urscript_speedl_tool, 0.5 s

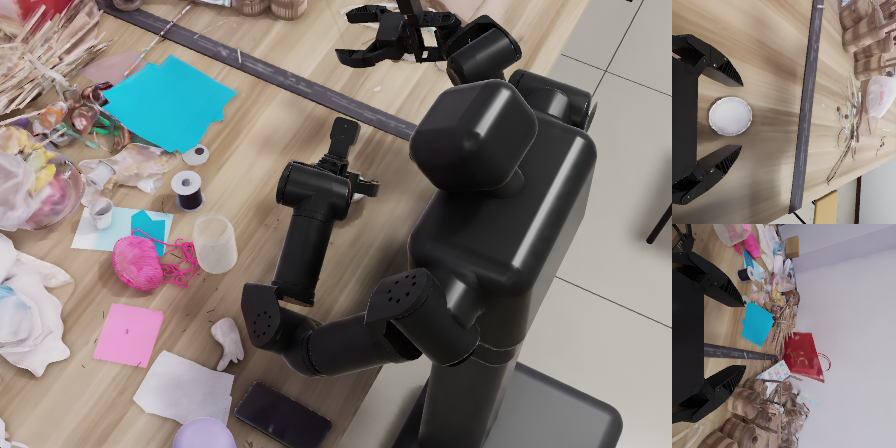R -1 1437 1384, -94 24 23, 23 -1 97, 94. L 30 1654 1191, 23 76 60, 93 0 -36, 94. Camera 1675, 0 84 55, 100 0 0

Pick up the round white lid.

speedl(in_tool([0.001, -0.002, 0.001, 0.00, 0.00, 0.00]), a=5) # right
rq_move(0) # right
speedl(in_tool([-0.007, 0.001, 0.009, 0.00, 0.00, 0.00]), a=5) # left
rq_move(17) # left
